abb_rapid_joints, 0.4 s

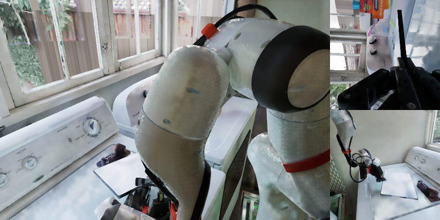R joints 45 17 -6 -140 -59 87 67, 378 1 92, 16 -98 -11, -6 10 -99, 8. Camera 130 475 606, 34 -83 -44, -93 -38 0
MoveAbsJ [44.9,17.3,-5.8,-140.2,-59.2,86.9,66.5], vmax, fine, tool0;
g_MoveTo 8.3;

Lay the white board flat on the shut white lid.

MoveAbsJ [47.5,23.5,-3.7,-129.8,-57.2,79.8,61.9], vmax, fine, tool0;
g_MoveTo 0.0;
